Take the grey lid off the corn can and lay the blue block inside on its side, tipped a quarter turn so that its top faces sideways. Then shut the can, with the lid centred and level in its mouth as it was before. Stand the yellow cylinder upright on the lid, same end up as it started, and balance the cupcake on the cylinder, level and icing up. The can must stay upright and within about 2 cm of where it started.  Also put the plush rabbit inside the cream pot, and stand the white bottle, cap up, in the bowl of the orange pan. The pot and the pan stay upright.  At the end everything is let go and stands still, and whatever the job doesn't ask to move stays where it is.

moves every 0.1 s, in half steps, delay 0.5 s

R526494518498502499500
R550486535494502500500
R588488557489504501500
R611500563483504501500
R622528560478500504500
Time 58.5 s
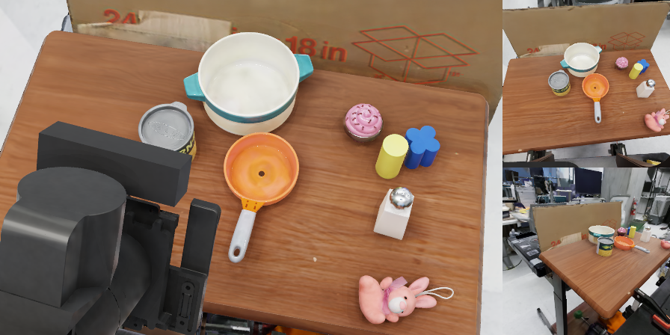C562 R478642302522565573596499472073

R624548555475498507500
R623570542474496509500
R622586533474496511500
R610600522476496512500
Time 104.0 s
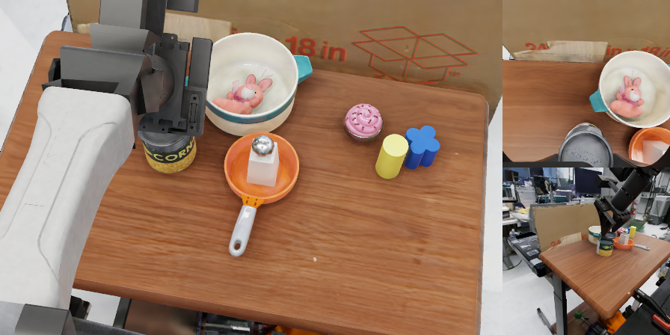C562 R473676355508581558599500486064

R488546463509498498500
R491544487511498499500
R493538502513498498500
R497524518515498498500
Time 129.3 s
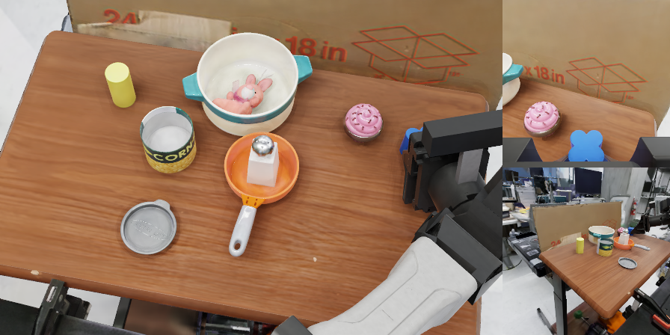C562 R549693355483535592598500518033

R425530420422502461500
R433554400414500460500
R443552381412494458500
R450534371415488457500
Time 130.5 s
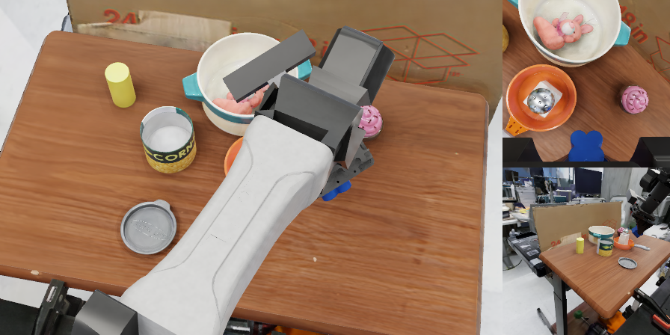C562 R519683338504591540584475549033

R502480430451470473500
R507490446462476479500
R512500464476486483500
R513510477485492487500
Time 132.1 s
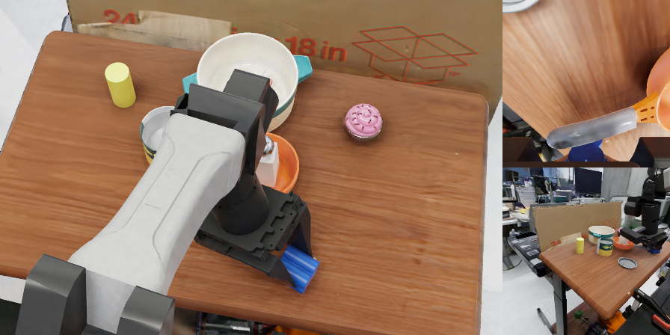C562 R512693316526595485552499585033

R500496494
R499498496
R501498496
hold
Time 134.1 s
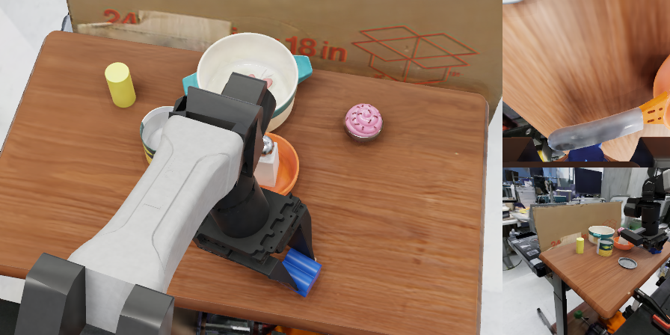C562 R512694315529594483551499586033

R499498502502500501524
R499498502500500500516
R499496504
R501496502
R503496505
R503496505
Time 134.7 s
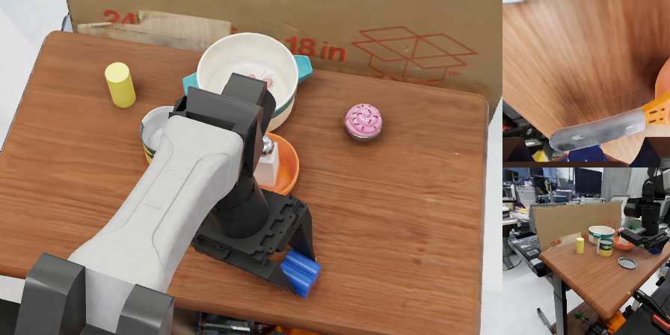C562 R512694315528594483551500586050

R503496505
R505482504506500500500
R506466502510500501500
R504452501518500509500
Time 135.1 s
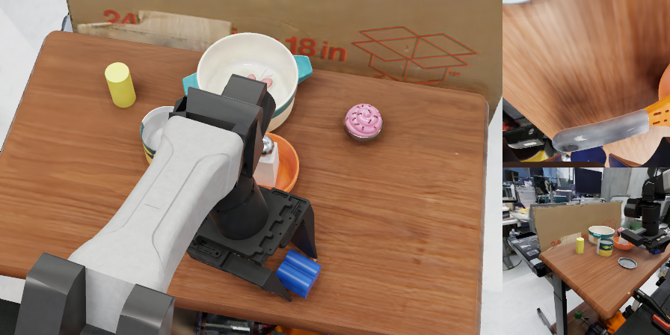C562 R512694315528594483551501586056

R504440499526500518500
R507444492534500535500
R506460487538500548500
R500478485540498562500
R491490487544494571500
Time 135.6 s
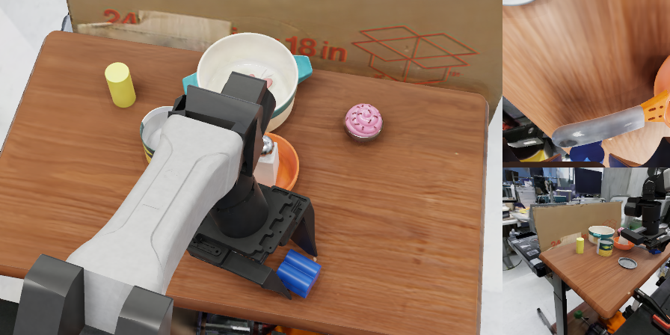C562 R512691315527595486552498586056

R483498493542490570500
R476498497543488569500
R473500507536488556500
R475500514531490544500
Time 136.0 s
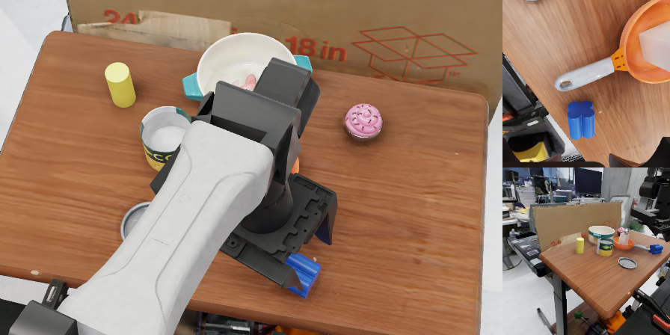C562 R515681314513599502555491583056

R480504519521490529500
R483514522513490518500
R489522516507492510500
R493528508502496509500
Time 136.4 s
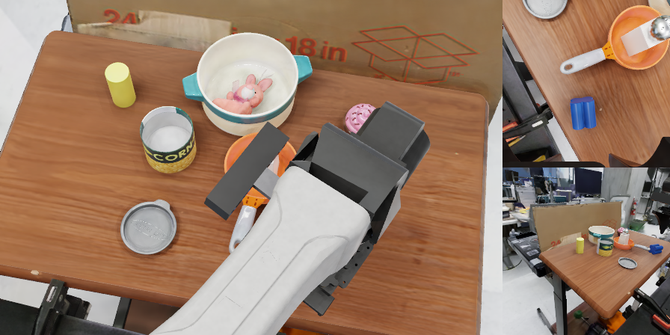C562 R518680310482596522560493580056

R496530505498496506500
R496530505498498506500
R499530504
R499528504
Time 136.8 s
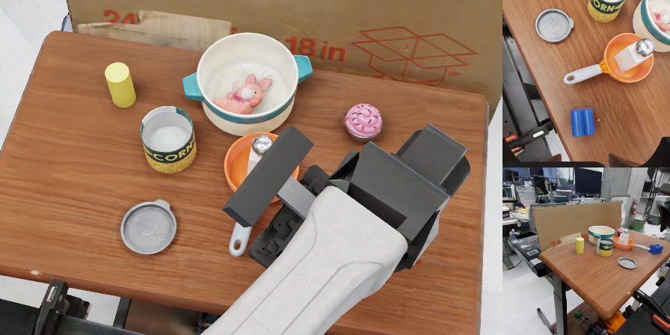C562 R517678312470589533558490581056

R499528504
R499524504
R499516502
R499506502
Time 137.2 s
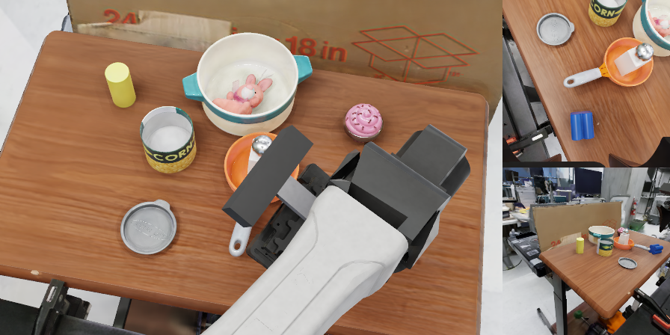C562 R516678312468589533558490581056

hold
hold
hold
hold
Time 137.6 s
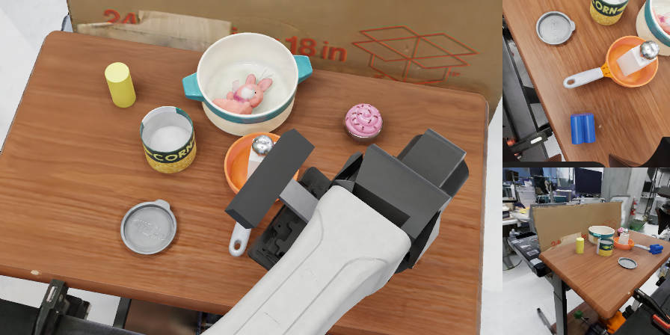C562 R516681313466588532558492581056

hold
hold
hold
R493508504498496499500
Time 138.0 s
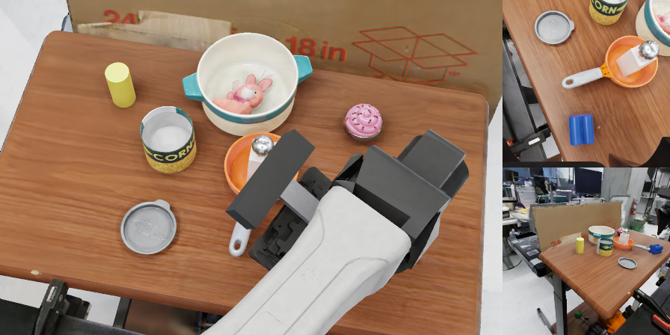C562 R516682313466588533557492581056

R483516510496494501500
R475530516495492503500
R467542520493488504500
R472546519493490504500
R479544515493492504500
R490534507495496503500
R496528505495498503500
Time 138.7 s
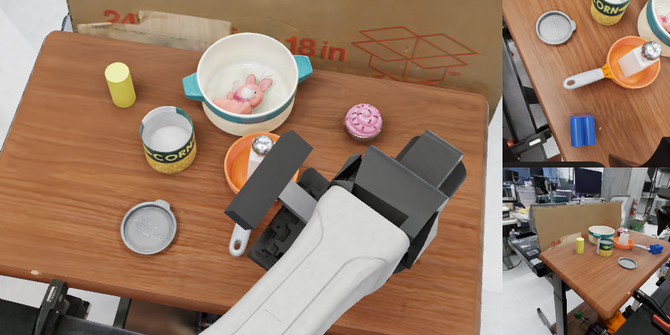C562 R515682313466588532557492582056

R499520504
R499516504
R501508504
R500504506
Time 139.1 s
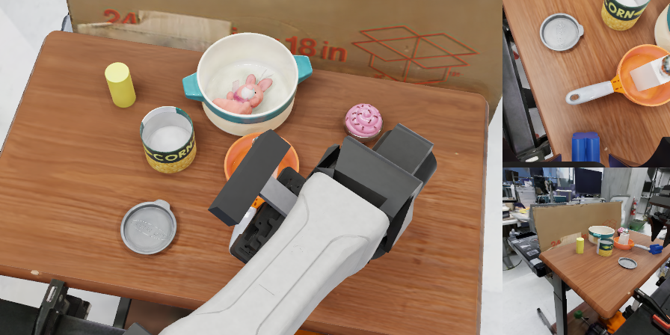C562 R510689316461588526552498585056

R501504504
R501504504
R499504504
R499502504
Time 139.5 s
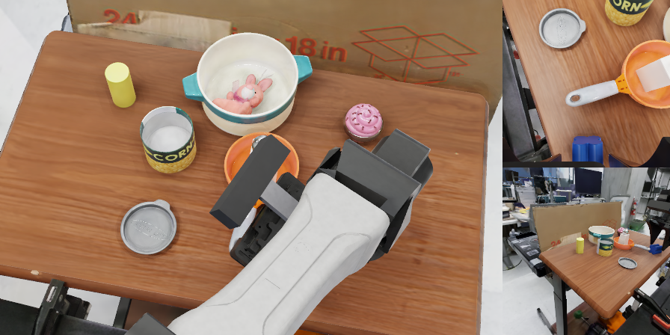C562 R510692316460588525553499585056

R499502504
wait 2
R504498501
R504496501
R504496501
R504496501
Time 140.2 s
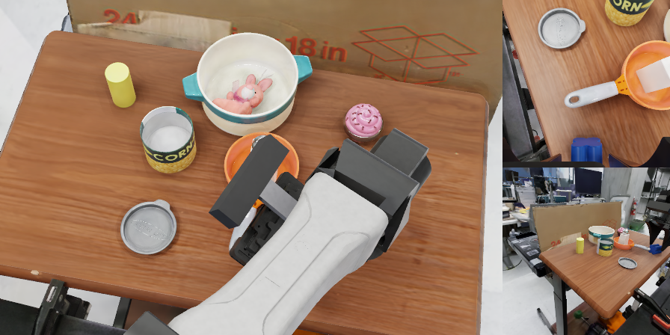C562 R510692316460588525552500585056

R504496501
hold
hold
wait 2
R501502498498500499495
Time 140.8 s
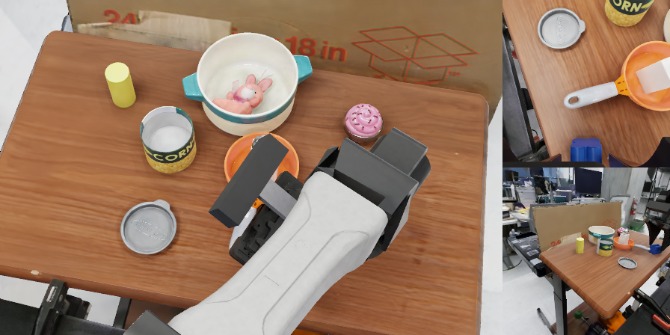C562 R510692316460588525552499585056

R501500498498500499495
R501500498498500499489
R499502498500500500489
R499504498500500500495
R497504497498500501489
R497504497498500501489
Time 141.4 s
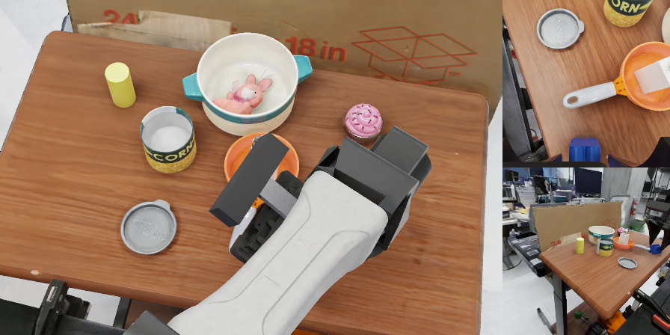C562 R510692317461588525552499585047

R497504497498500501489
R499504498500500500489
R499504498500500500495
R499504498499500502495
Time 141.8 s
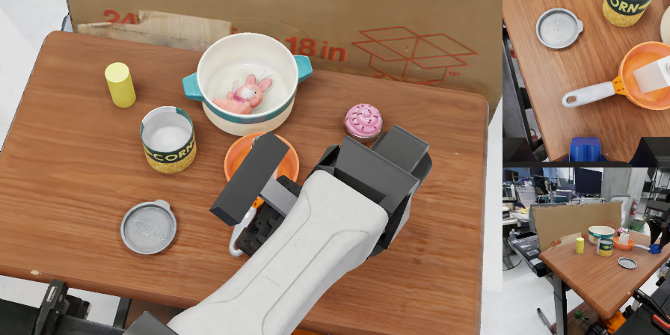C562 R511692317461588525552498585035

R499486498502500499495
R499470498505500497505
R495442503506504493500
R492416506509510490500
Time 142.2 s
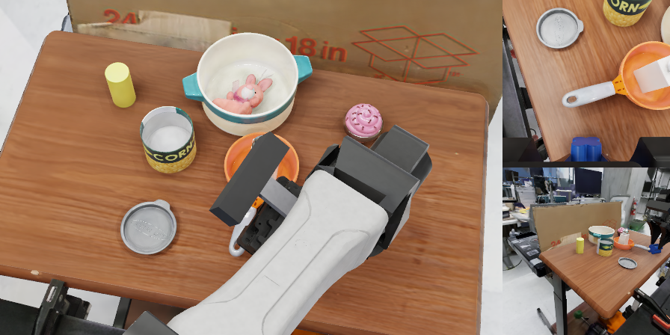C562 R510692317461588525552499585033

R481388522508524486500
R473368536507538481500
R458372552505558483500
R451380563503572484500
R445398569505586491500
R444408571508594494500
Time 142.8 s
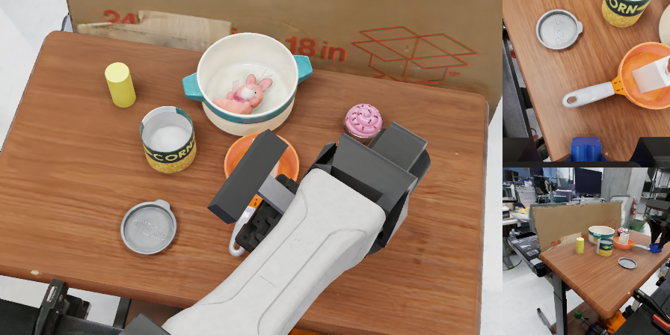C562 R510688317464589527555497584033

R440420572513598499500
R435424575516600503500
R429436579522598509500
R426450585526596512500
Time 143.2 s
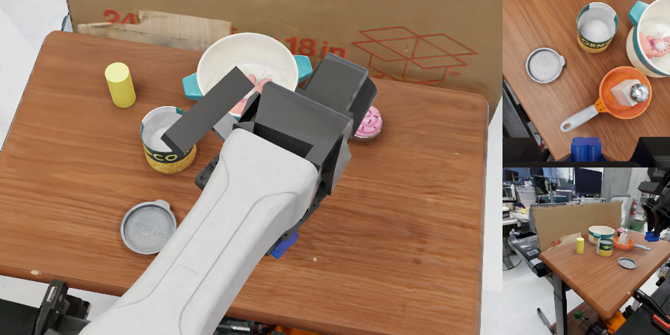C562 R501675325476592531570495571033

R431476580523586515500
R440490576522576517500
R462506568519558514500
R478516556516544511500
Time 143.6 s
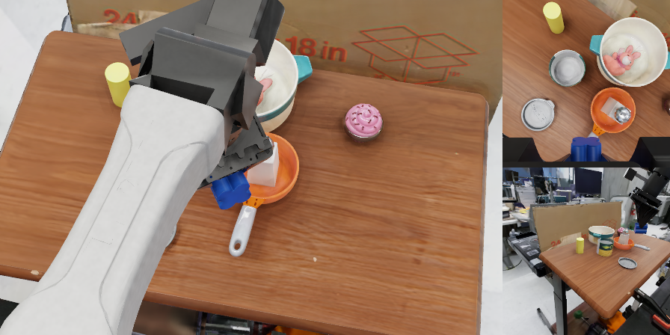C562 R489667335492592539593492537033

R493518546513530506500
R499518539512520503500
R501516534510512501500
R498518529508506502500
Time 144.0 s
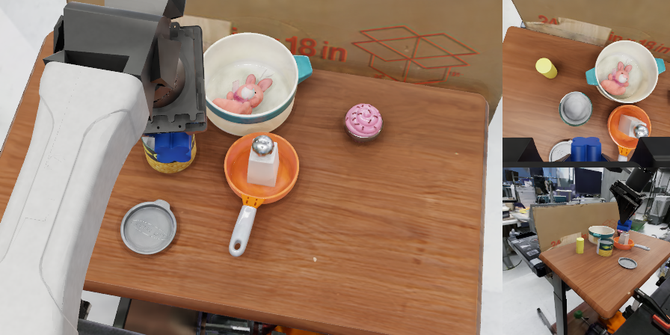C562 R476665346503588547600496501033

R495518524506504502500
R494518519
R496512515
R496506513
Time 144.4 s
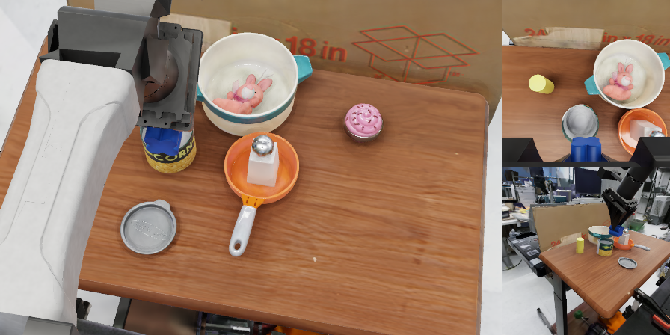C562 R474670351507587548599499487033

R497500512
R497498510
R497498510
R497496510
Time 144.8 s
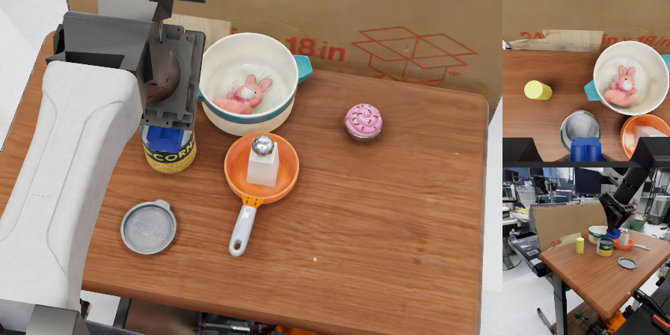C562 R474674353508587549599500486033

R497496510
R498496508
R498496506
R499498504
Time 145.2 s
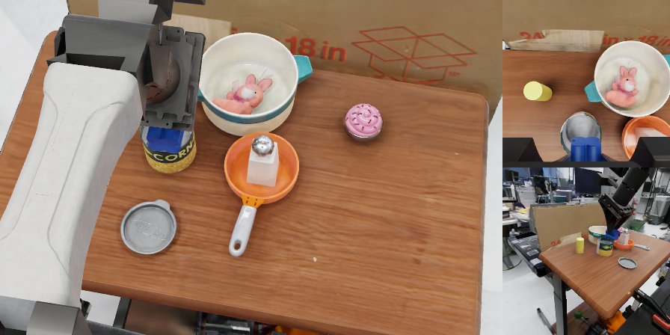C562 R474675354508587549599500485033

hold
hold
hold
hold
